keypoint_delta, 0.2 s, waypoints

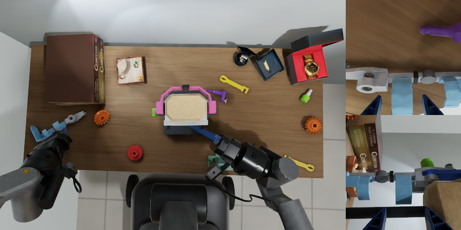R 36 703 11, -87 -4 50, 2 -100 -6, 39. L -415 796 -8, -15 86 50, -87 12 -47, 39. Camera 858, -4 100 6, 100 4 0

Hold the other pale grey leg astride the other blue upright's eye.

R500500500500504500500496500 L499507504497500497505499501
